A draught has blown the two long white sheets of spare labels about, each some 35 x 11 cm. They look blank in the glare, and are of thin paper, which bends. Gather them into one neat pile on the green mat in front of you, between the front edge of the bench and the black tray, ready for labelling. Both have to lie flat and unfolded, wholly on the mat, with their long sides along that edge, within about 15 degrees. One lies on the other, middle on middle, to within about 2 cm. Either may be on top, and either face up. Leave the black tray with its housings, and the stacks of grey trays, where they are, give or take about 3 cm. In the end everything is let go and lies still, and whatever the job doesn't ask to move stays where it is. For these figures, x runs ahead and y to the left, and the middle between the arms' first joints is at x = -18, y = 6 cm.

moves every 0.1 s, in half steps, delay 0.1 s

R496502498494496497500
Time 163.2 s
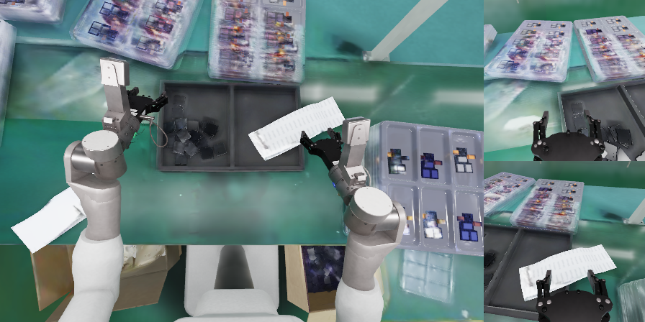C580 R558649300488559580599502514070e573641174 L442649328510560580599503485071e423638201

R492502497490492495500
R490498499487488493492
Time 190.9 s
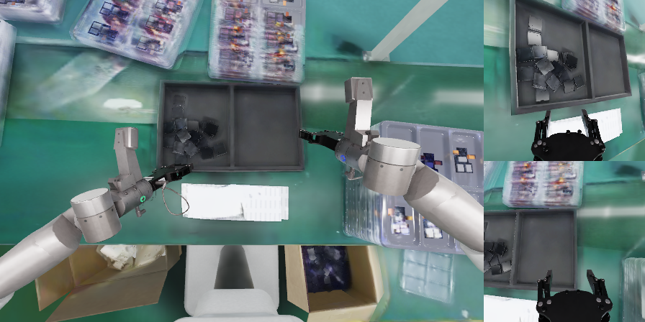C580 R555645298486587547599514503067e623581213 L460661277541579546589455497062e375591195

L362488548503496514505
L368486549505496512500
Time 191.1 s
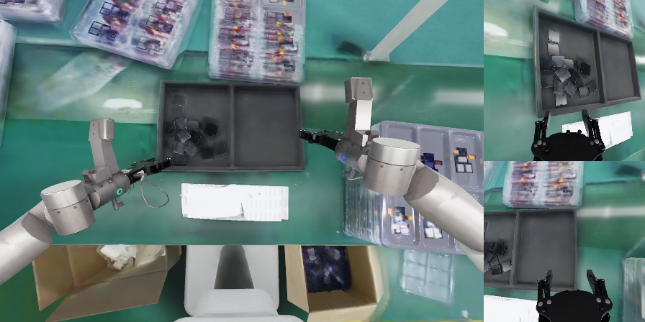C580 R555645298486587547599514503067e623581213 L446660282537580547591459497064e373584192

L389486543505496510505
L407490534503496510500
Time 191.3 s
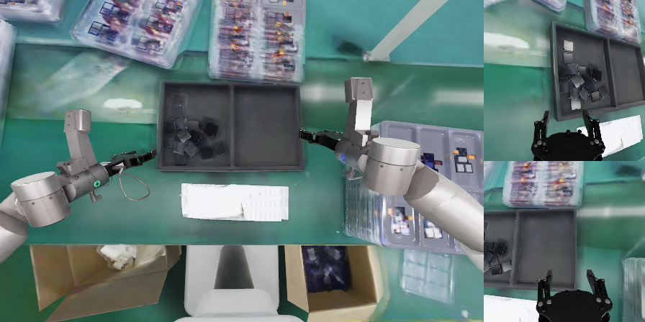C580 R555645298486587547599514503067e623581213 L434659286534581548593463497067e372580189

L438492523502498506500
L455494518
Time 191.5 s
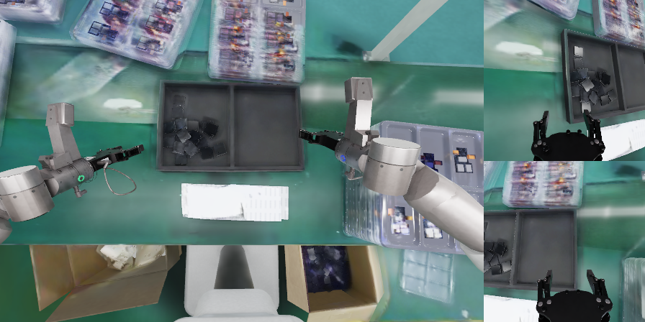C580 R555645298486587547599514503067e623581213 L426658289531581549594465498069e371578188

L479498510
L490500505
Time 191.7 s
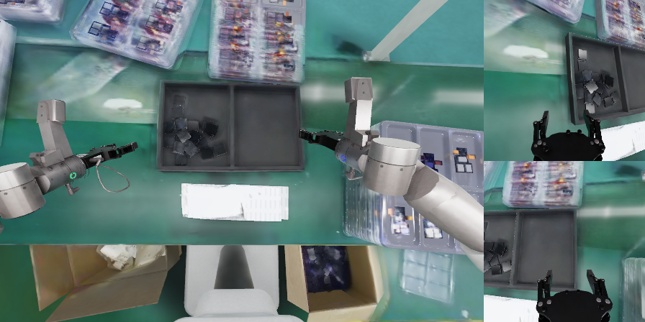C580 R555645298486587547599514503067e623581213 L422657291531581550594466498069e371577188

hold
hold
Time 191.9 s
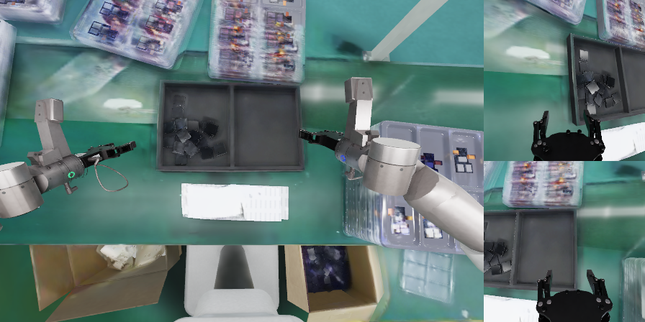C580 R555645298486587547599514503067e623581213 L422657291531581550594466498069e371577188

hold
hold
